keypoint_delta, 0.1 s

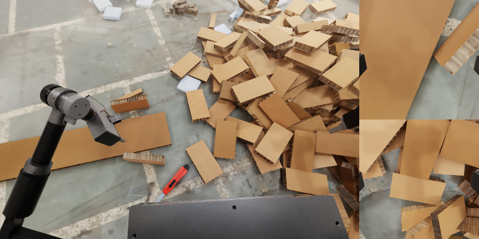R 560 508 187, 3 100 1, 100 -3 5, 82. L -229 616 214, 16 99 6, 55 -4 -84, 82. Camera 822, 2 92 40, 100 -2 0

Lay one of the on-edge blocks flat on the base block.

R500500500500500500500500500 L517536479491497481539498504
